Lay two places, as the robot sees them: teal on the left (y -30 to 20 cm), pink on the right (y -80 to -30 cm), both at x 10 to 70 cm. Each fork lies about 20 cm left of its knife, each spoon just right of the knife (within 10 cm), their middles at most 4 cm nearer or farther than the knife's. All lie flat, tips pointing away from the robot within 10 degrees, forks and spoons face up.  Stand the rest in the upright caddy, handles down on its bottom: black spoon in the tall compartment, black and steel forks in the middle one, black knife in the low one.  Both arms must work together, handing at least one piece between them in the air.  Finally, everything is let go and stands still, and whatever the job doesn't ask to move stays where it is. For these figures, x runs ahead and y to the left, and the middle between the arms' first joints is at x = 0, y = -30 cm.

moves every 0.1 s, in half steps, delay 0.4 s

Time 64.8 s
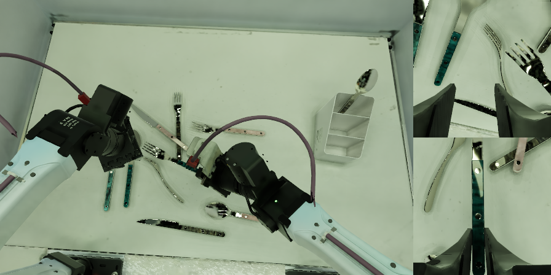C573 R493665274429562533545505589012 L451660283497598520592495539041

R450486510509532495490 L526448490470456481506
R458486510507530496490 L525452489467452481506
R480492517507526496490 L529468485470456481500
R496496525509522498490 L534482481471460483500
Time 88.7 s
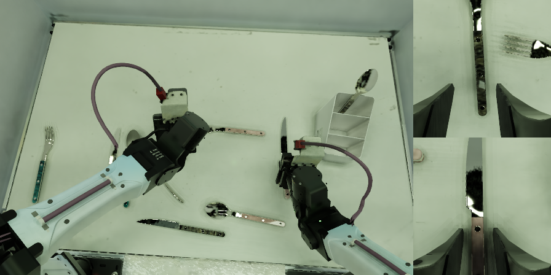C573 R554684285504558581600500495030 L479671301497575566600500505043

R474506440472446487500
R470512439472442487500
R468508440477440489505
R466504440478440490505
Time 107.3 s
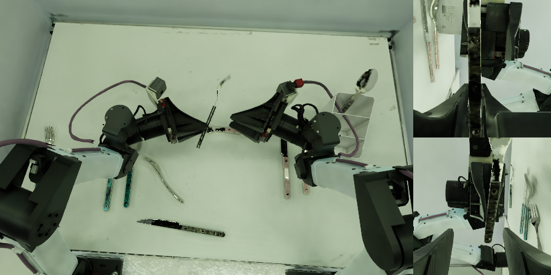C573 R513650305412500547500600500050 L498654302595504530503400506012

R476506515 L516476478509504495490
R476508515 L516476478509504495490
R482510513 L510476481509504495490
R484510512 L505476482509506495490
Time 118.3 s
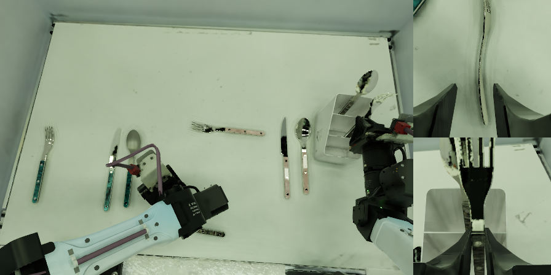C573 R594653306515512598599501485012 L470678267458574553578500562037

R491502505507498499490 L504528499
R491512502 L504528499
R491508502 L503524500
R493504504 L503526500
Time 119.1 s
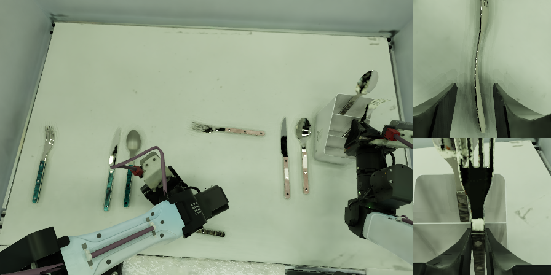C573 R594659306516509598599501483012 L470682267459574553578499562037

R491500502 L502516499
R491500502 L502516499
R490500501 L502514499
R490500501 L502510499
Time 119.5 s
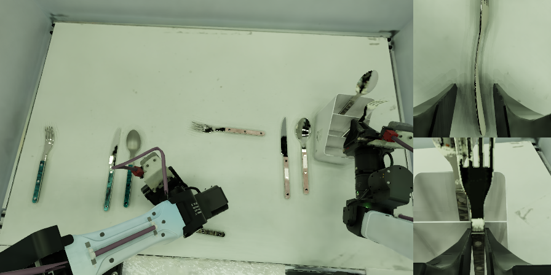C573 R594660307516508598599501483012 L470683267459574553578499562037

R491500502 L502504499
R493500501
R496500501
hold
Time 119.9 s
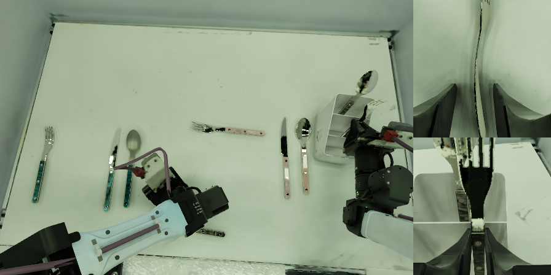C573 R594659307516508598599500484012 L470685267458574553578500563037

hold
hold
hold
hold
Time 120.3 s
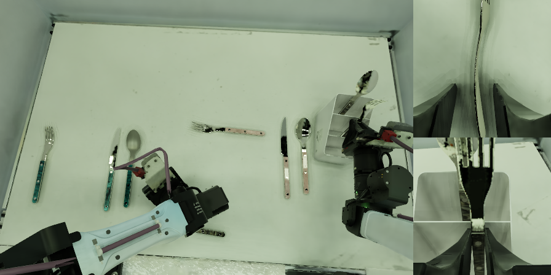C573 R594660307516508598599501484012 L470685267458574553578500563037

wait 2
L502502499499500498464
L502502499499500498464
L502484499497500500476
L500466497
L499436498
L499408498
L500410503
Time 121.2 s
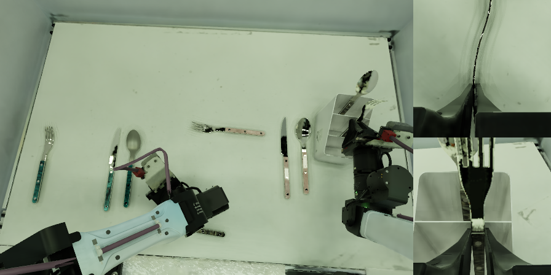C573 R593660307515508599599501484012 L471685267458574553578499563003

L498422507
L493446504
L490460504504502505499
L495462507505502503499
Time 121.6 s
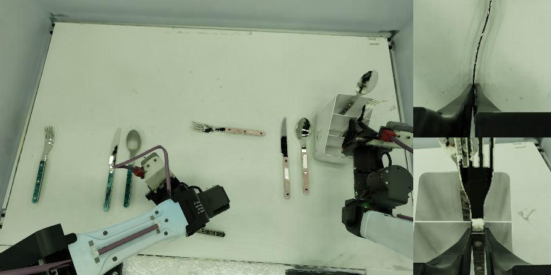C573 R593660307515508599599501484012 L471682266458576550577501564003

L498462507506502500499
L501464510506502500499
L501472510507502499499
L499482508506502500499
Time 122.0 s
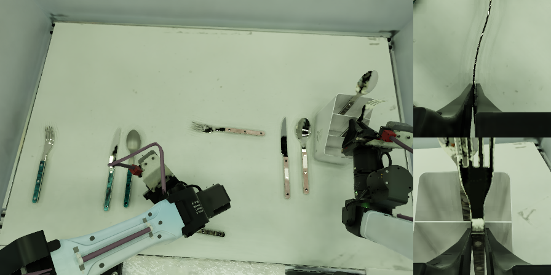C573 R593660307515508599599501484012 L471678266458576549577501564003

L497496505
L495500504
hold
hold
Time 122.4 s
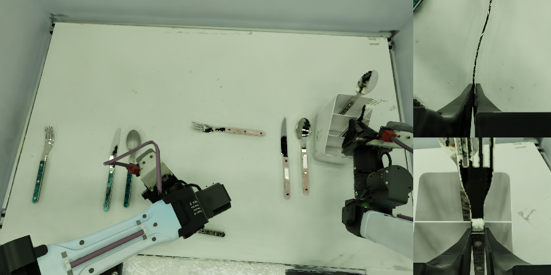C573 R593660307515508599599501484012 L471674266459576550577499564003

hold
L500504500
L502504499
L500504500
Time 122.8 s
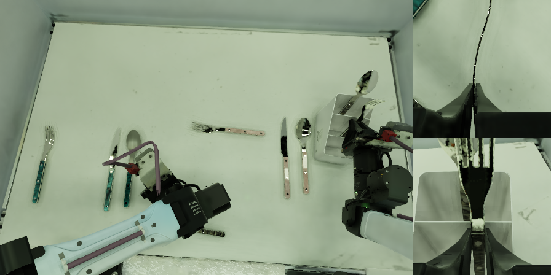C573 R593660307515508599599501484012 L471673267458575552577499564003

L500504500
L500504500
L502504499
R500500500500500500519 L502504499
R500500500500500500519
R496482480500500500517
R493466461
R475452450494494508500 L506498510502508487499
R459448453489488518500 L513492521503516473499
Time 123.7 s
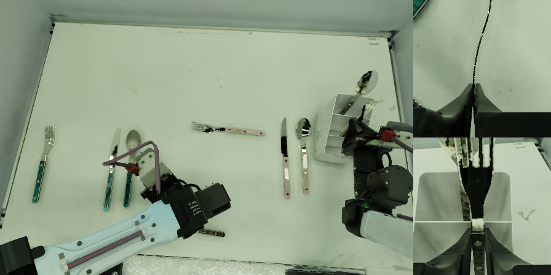C573 R593659307515507599599501484021 L471673267458575552577499563002

R442478471478478530500 L521484530505522461499
R429520483465470542500 L530472540506526449499
R415542497457464548505 L544472541505528445499
R408536501459462550505 L550480539505532445499
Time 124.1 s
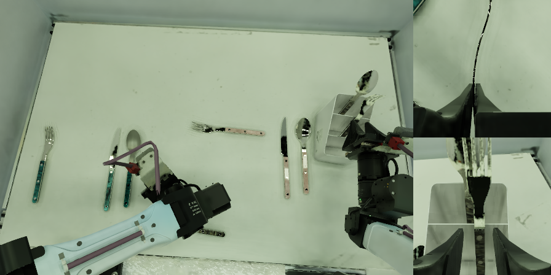C573 R592650303515502599599501485030 L471674267460575553578498562002

R397520500464462547506 L556482536503534446499
R391508500469462546500 L559482536505534445499
R414506499475472535500 L555480529504528454499
R425508497476472537500 L558474529506530452499
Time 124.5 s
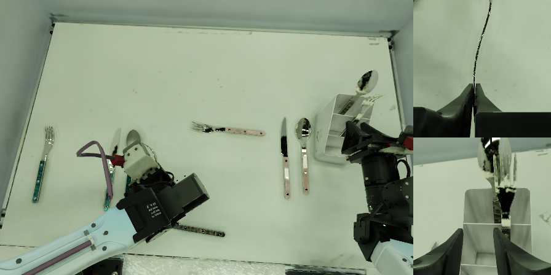C573 R584645300503509599599516495032 L470670272481579559582480554003

R434508497476472540500 L559470531508532448499
R428504500476468542500 L559466536508534442499
R423502501476464545500 L561458539511536437499
R419502499477462547506 L567450540513540436499
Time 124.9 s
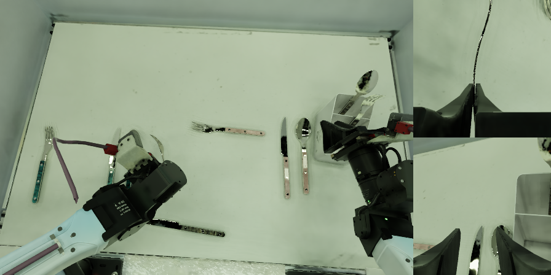C573 R570646301485519597594534508036 L473669276502580560582464545003

R416500499476460548506 L571446539516542433499
R412498497477460547506 L571440539517542432499
R411488499480460547500 L570438537519542430499
R409482500486460547500 L569440536517544432499
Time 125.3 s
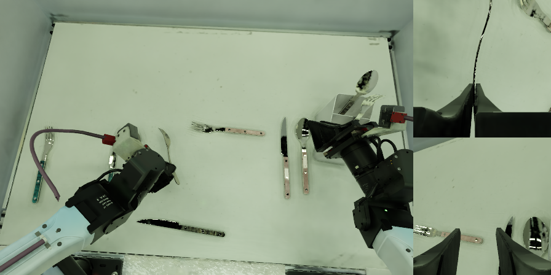C573 R562647302469523592584552515037 L475669281523577559577448538003

R412478503486462547500 L566442533518544433499
R412478503488462547500 L563436530520544432499
R412474503488462547500 L561430527523544432499
R413472504490462546506 L557426525523544432499
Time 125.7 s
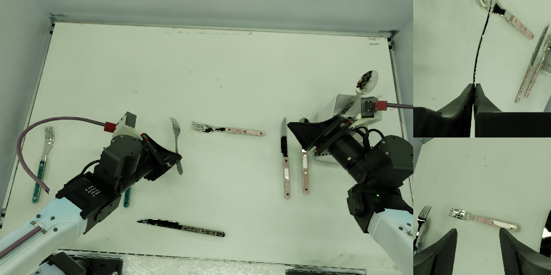C573 R550650302449525583567572519043 L480666287548566557564429528003

R413470504490462546506 L554422525524544431499
R416468505491464548506 L551418522524544431499
R418468503491464548500 L548410522526544429499
R416468507493466543500 L550400520530542428499
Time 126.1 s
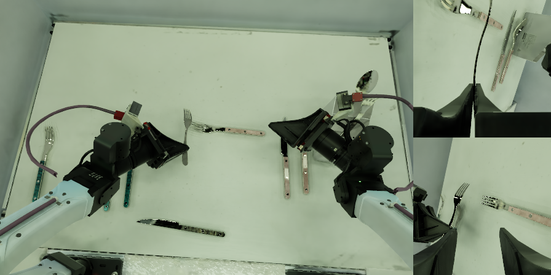C573 R538652303432519571546586520044 L485665293569551551548415520003

R419466510495470537500 L547394517534540430499
R438462509500478527500 L535402506532534443499
R450466510503486516500 L537410494530528458499
R461472513502494509500 L539416487527522471499
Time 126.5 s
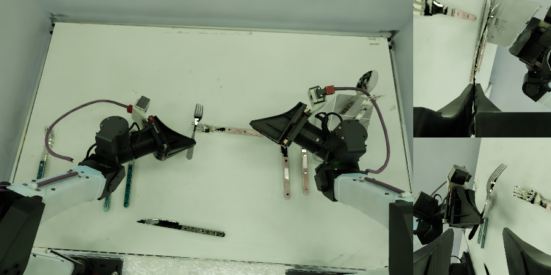C573 R525653304419508559523596517050 L490665297585532542527405517002

R462482517 L543426486526520478499
R466490519 L544442483520518483499
R477498520 L535458485517514485499
R486500520499502498496 L526468488515512490499
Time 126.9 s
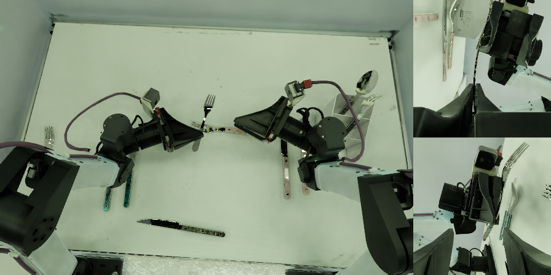C573 R515650305413499550508598517050 L495659300593511536507401511002

R487500519 L522470491515508490499
R485502519 L525468492513508491499
R482504519 L526466490515508490499
R482508519 L528468489515508490499
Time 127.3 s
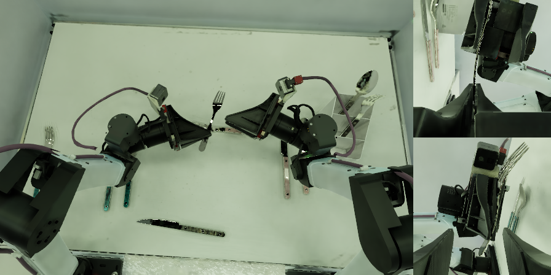C573 R510648305412497548506598519050 L500655298594505533503400507002

R488508516496502498500 L520468493515508490499
R492508515495502497500 L516468497515508490499
R496508514495502497500 L510468499515508490499
R496506511495502497500 L510466499515508490499
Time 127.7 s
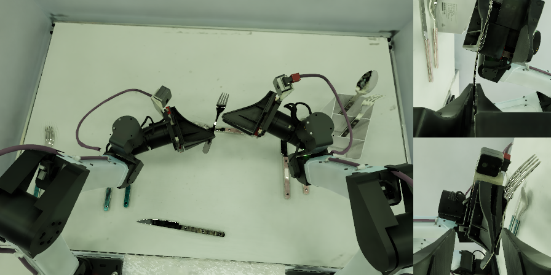C573 R508647306412495548506598520047 L502655297594505532503400507002

R496506511495502497500 L509468498513508491499
R496506511 L509468498513508491499
R498506510 L507470496513508491499
R497504505 L506476492512508492499
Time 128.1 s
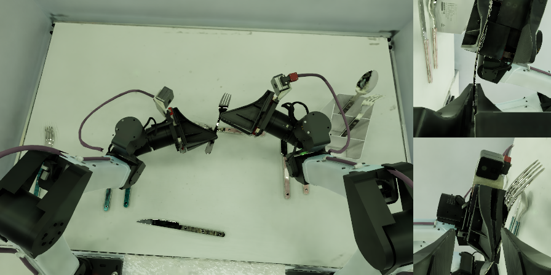C573 R508648307412495548506598520047 L503655297594505533503400507002

R500504503 L504486489507506496499
L502494490
L500498494
hold
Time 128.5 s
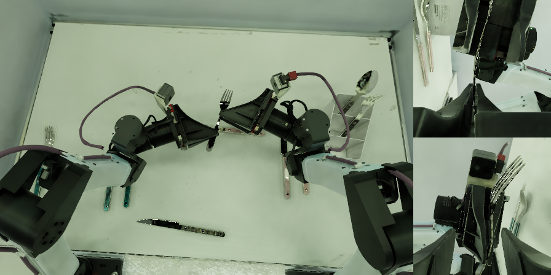C573 R507648308413497548507598518047 L504652298595501532500400503002

hold
hold
hold
hold
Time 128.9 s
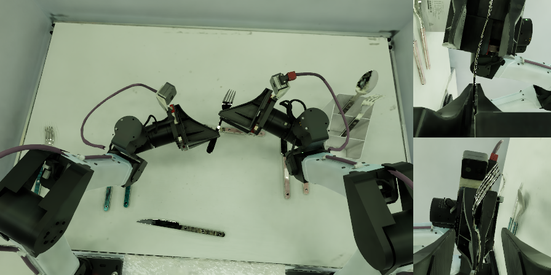C573 R507649308413498549508598517047 L504651297596499529498400500002

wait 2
R500496500501500502460
R500496500501500502460
R500496500501500502466 L498502501498500501514
R500498500501500502495 L498502501500500500513
L498502501500500500511
hold
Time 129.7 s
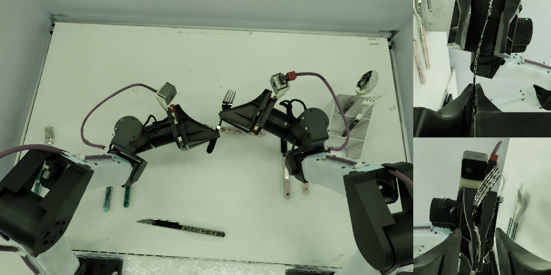C573 R507649308413498549508598517020 L504651297596499529498400500002

hold
hold
R526498490 L475502493
R552496481 L449502484
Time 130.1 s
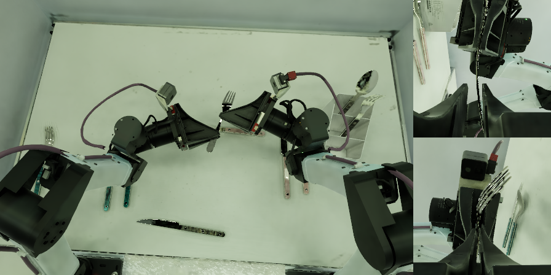C573 R507649308413498549508598518002 L504651297596498529498400500015

R568494477505506490499 L424496477502498514506
R581488480510516478499 L405488474507494526506
R559478483514514477499 L430478481510496523500
R549478483518514469499 L436476479514496531507
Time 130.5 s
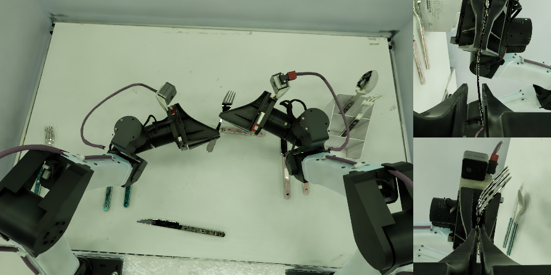C573 R507649308412498548507598518002 L504651296596498529498400500015

R553500488512518463499 L434500476506496540507
R546526489501516467499 L443526478496496538505
R558526494501522465499 L432520477497494540507
R561526494503524460499 L428524473497494545507
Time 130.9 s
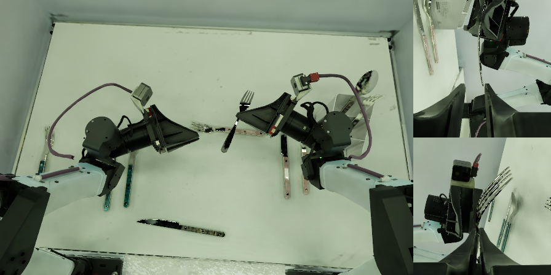C573 R517644307416499554514596524002 L491645294594504534506400494021

R550530490499520466499 L442530476492494539505
R557524490502522463499 L432510480499492541507
R562526491503524460499 L429500486503492543507
R552534489498522467499 L440504492499492535505
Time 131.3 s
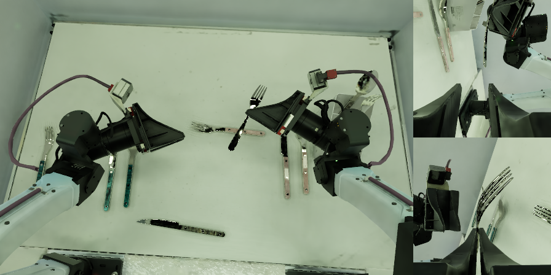C573 R523641307420504560528591531002 L483641292591516538522403488030

R559528488501524462499 L431496489503490540507
R563526487503524460499 L426498482503490543507
R555532487499520466499 L437502486500492537505
R563526487502522463499 L429492486505490539507
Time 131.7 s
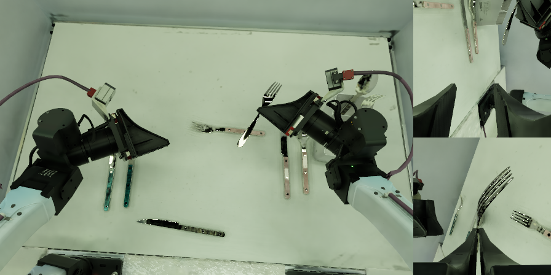C573 R530638308428511569544583533002 L473641289585531542540409487039

R566528487503524460499 L425492484503490543507
R553534485498520467499 L437498486501492534505
R560526487501522465499 L429488486505490539507
R565526486503524460499 L422488481506490543507
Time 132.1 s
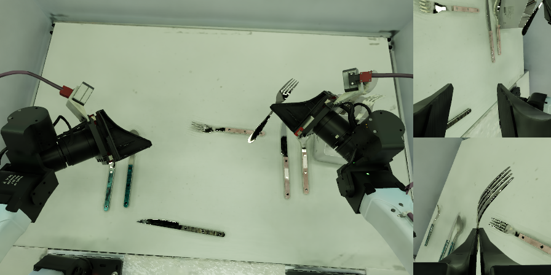C573 R537636308438515577559574533002 L464638288576543548555418485046

R556530485499520466499 L436492485502490536505
R562526486502524463499 L427484484505490539507
R566524487503526460499 L423484482504490541507
R558530487499522466499 L434490486503490534506
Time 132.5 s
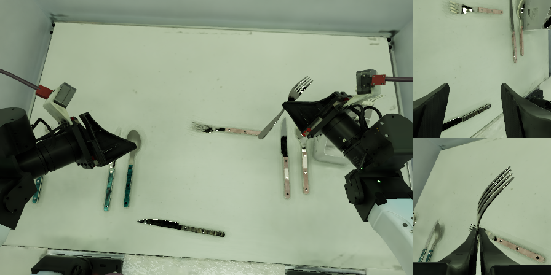C573 R543634309448518584572562531002 L454636286566553554569430484055

R565524486502524463499 L427482484506490537508
R570522486504526459499 L422480481507490542507
R559528485501520467499 L434484486503490534505
R563522487502522463499 L427478487506490537507
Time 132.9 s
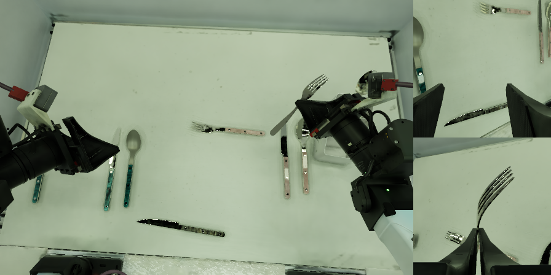C573 R550632309460519590583549527002 L444633284553561559581444485064

R569520487504524462499 L422478484507490542507
R558524487501522467499 L433484487503490534505
R563516487505524463499 L427476487506488537507
R567510489508526461499 L423474485509488540507
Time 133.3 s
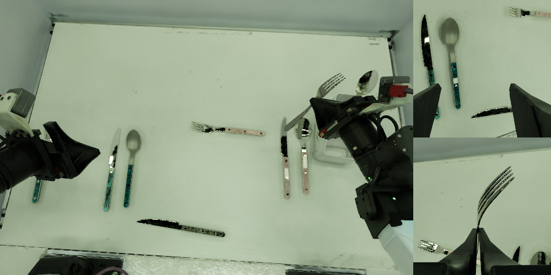C573 R557630309472518594591535521002 L435630282539565565590459486071

R557512490505522466499 L434478489505490533505
R563504490508524464499 L431476489506490534506
R564498491511522464499 L437476489506492532506
R560498490512522465499 L441480491505492530505
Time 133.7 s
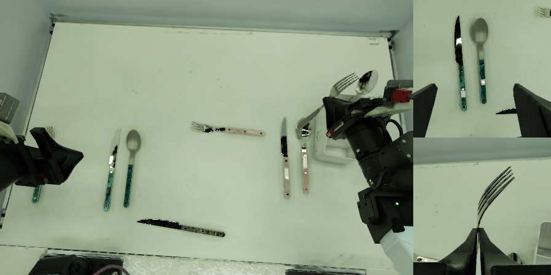C573 R564630309484517597597521513002 L425627280525568569596476489081

R559498491511522467499 L459484493504494520500
R553496491510520469499 L477486499502496511500
R549494492509518471499 L487490501500498506500
R546498492509516474499 L490492504
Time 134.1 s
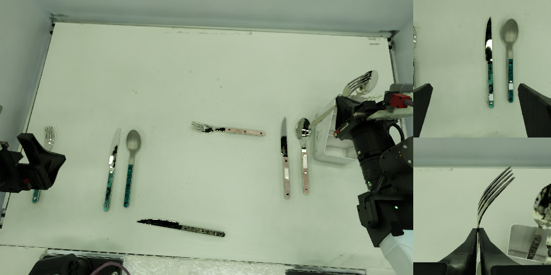C573 R571629309495514599600506504002 L416625278511568573599492492088

R539502490506514479499 L491492502
R536506490504512480499 L491490505
R533510489503512482499 L493492504
R535510491503512482499 L496496501
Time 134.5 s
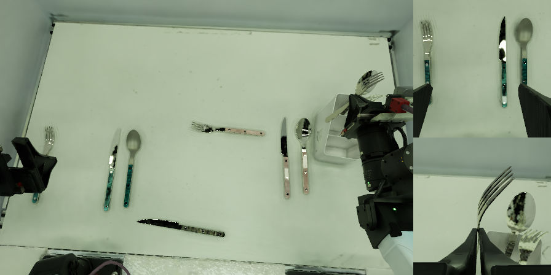C573 R576627310504508600600494497002 L413624277507567574600498493089

R533512489501512483499
R527516492498510486499 L500504500
R522520491496508490499
R516524491495506491499
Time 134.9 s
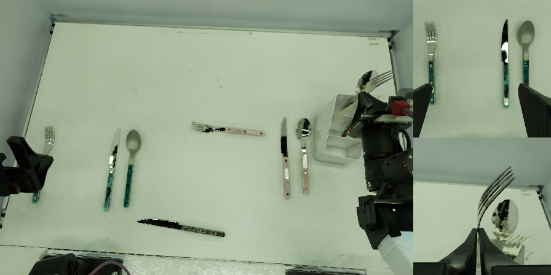C573 R580625310508503600599487492002 L412622277505566575600500494089

R515526492495506494499
R513528491495504494499
R513528491493504495499
R512526492493504495499
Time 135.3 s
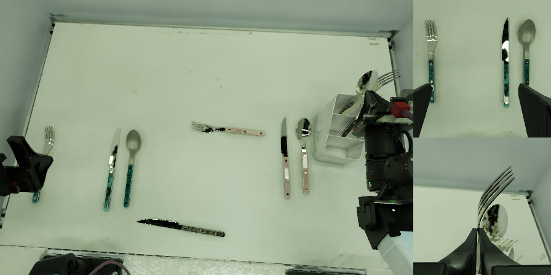C573 R582623310511500599598483489002 L412622277505567574600499494089

R507512496
R503506497
R502504499
hold
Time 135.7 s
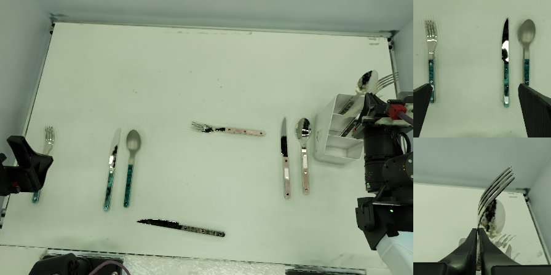C573 R583625309513501599597481488002 L412622277505567574600499494089

hold
hold
R497524500
R496548501
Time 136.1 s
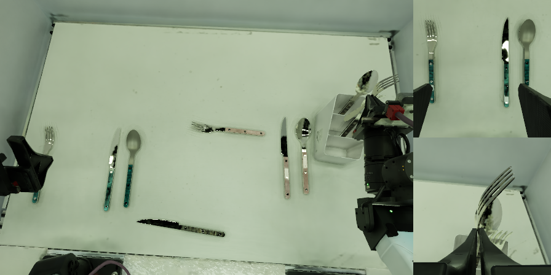C573 R584626309514502599597480487002 L412622277505567574600499494089

R494574502
R494580505
R492550507508498501499
R492534509514498501499
R491520511518498500499
R491510511518498500499
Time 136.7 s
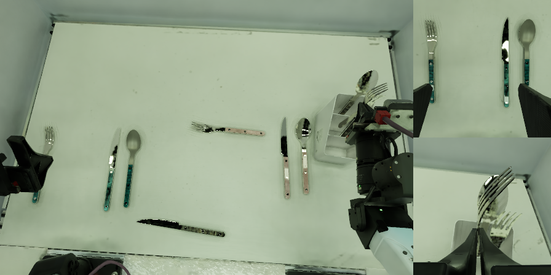C573 R584638308515507599597480487002 L412622277505567574600499494089

R489512509516498500499
R488502511517498501499
R488500511517498501499
R485496508514496501499
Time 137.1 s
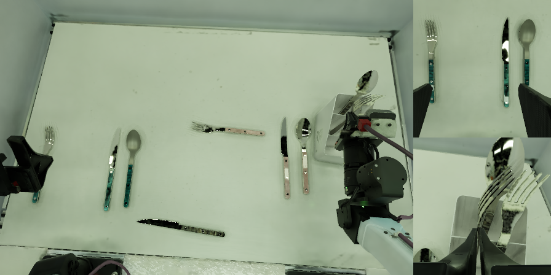C573 R584650308515509598597480487002 L412622277505567574600499494089

R487494506513496499499
R485488508513496499499
R485496508511496501499
R487502506508496501499
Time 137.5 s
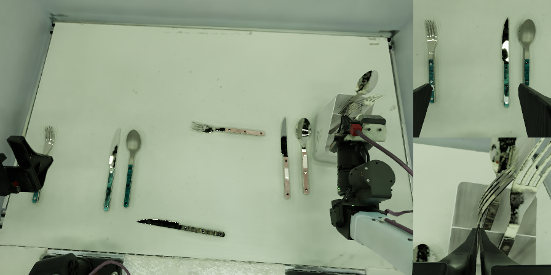C573 R585656308516507598597480486002 L412622277505567574600499494089

R488498505507498502499
R488496505508498501499
R487496506508498501499
R487502506506496500499
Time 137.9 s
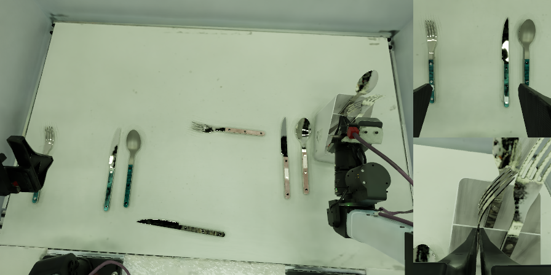C573 R584658309515505599597480486002 L412622277505567574600499494089

R487500503
R487494503
R487490503
R488492505
